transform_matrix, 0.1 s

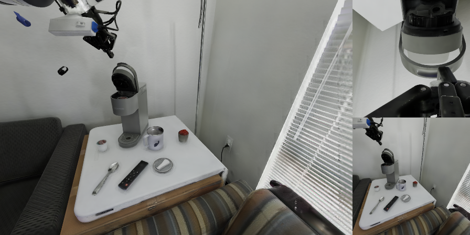R 715 192 461, 58 21 -78, -36 93 -2, 1. Camera 338 -370 500, 76 48 -45, 55 -83 3
matrix: -0.726 -0.364 0.584 0.715 -0.295 0.931 0.214 0.192 -0.621 -0.016 -0.783 0.461; gripper: 0.001

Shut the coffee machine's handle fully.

matrix: -0.761 -0.306 0.572 0.754 -0.247 0.952 0.180 0.205 -0.599 -0.005 -0.800 0.464; gripper: 0.000
